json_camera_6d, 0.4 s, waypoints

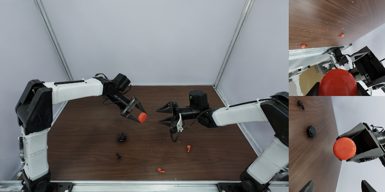R 77 97 656, -97 14 21, -22 -86 -47, 66. L -15 98 652, 77 63 12, 58 -77 28, 50. Camera 655, -1 -77 -64
{"right": {"position": [0.077, 0.097, 0.656], "rotation": [-0.117, 0.500, -0.858, -0.222, -0.856, -0.468], "gripper": 0.066}, "left": {"position": [-0.015, 0.098, 0.652], "rotation": [-0.267, 0.143, 0.953, 0.578, -0.767, 0.278], "gripper": 0.050}}

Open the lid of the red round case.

{"right": {"position": [0.063, 0.112, 0.668], "rotation": [-0.097, 0.368, -0.925, -0.233, -0.912, -0.339], "gripper": 0.066}, "left": {"position": [-0.050, 0.103, 0.669], "rotation": [0.034, -0.435, 0.900, 0.620, -0.697, -0.360], "gripper": 0.038}}
